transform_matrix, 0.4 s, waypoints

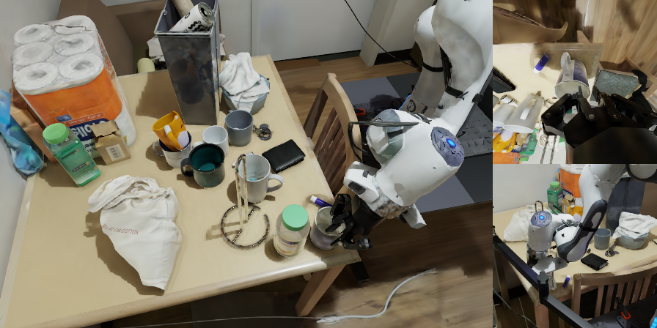R 434 353 81, 36 -2 -93, -2 100 -2, 32. Camera 692 619 802, -11 -58 -81, -98 19 -1
matrix: -0.932 -0.020 0.361 0.434 -0.027 1.000 -0.016 0.353 -0.361 -0.024 -0.932 0.081; gripper: 0.032

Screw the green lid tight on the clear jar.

matrix: -0.938 -0.105 0.331 0.431 -0.113 0.994 -0.003 0.354 -0.328 -0.040 -0.944 0.142
